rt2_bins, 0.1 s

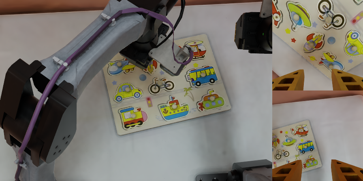R 276 -229 262, 50 -6 -87, -10 -99 1, 33. L 312 -28 113, 7 -8 -99, -81 57 -11, 30. Camera -5 15 810, 31 -2 -95, -6 -100 0

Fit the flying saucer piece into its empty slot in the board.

0 128 128 128 128 128 128 163 127 137 131 125 127 141 164
